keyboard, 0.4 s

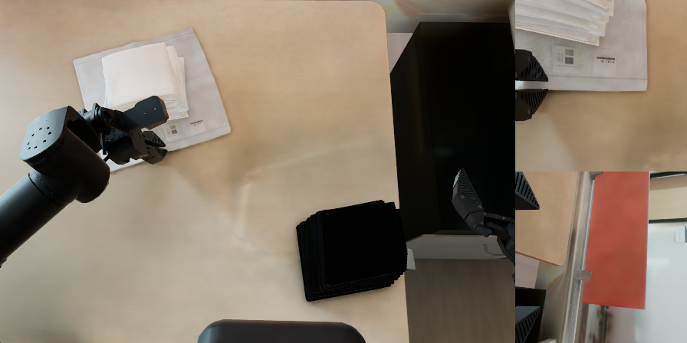R 377 689 229, -20 26 94, 98 -3 21, 108. L -220 933 327, 23 95 20, 33 12 -94, 9. Camera 962, 0 96 28, 100 0 0

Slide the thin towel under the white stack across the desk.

L> d7 r1 s40 e1 l2 x9
